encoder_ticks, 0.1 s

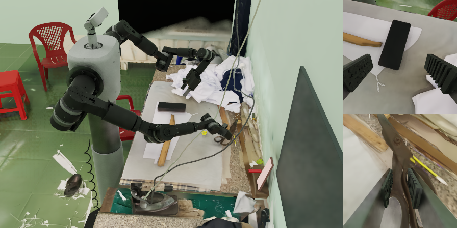R joints -35 102 36 -31 51 40 -20, 682 96 28, 42 51 -75, 76 -65 -1, 23. L joints -127 -62 131 -93 -76 122 114, 418 405 130, -54 -14 -83, -25 97 0, 80. Camera 541 -1560 1297, -9 82 -56, 99 10 0
1650,3213,2452,1698,2628,2499,1819,23,602,1341,3542,991,1181,3437,3344,80

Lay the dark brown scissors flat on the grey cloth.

1653,3132,2387,1503,2583,2568,1991,0,602,1341,3542,991,1181,3437,3344,80
